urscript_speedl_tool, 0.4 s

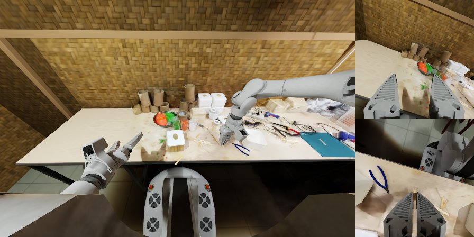R 311 577 401, 0 100 0, -96 0 -29, 10. L -243 416 317, -2 39 92, 94 -32 15, 119. Base. Camera 637, 0 66 75, 100 -1 0

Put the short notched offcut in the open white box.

speedl(in_tool([0.001, -0.002, -0.007, -0.01, 0.00, -0.01]), a=5) # right
rq_move(235) # right
speedl(in_tool([0.000, 0.000, 0.000, 0.00, 0.00, 0.00]), a=5) # left
rq_move(2) # left
set_base([0.000, 0.000, 0.000])
